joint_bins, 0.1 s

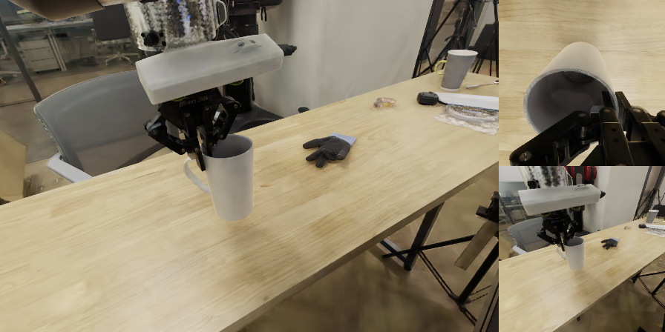R joints 36 31 -25 -134 28 163 -1, 510 38 174, 5 -7 -100, 22 97 -5, 6. Camera 203 207 391, 63 -53 -56, -67 -74 -6

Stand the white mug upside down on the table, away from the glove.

136 132 125 133 128 124 144 0
